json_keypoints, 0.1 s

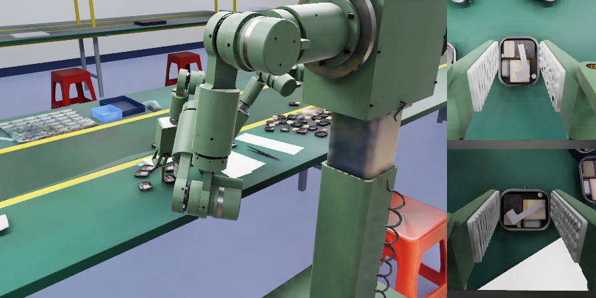R 410 188 22, 31 41 -86, 80 -59 0, 44. L 424 312 25, 40 -11 -91, -26 -97 0, 35. Camera -527 918 584, 70 -60 -39, -65 -76 0
{"right": {"points": [373.0, 138.6, 124.7, 384.2, 206.9, 21.6, 435.3, 169.2, 21.7]}, "left": {"points": [375.5, 325.5, 134.6, 416.6, 285.6, 25.6, 430.8, 339.2, 25.4]}}

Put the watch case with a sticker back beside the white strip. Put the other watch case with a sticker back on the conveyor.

{"right": {"points": [374.7, 137.0, 134.7, 389.9, 202.5, 31.7, 433.0, 170.7, 31.8]}, "left": {"points": [377.3, 324.1, 143.8, 419.5, 288.2, 34.8, 431.5, 333.7, 34.6]}}
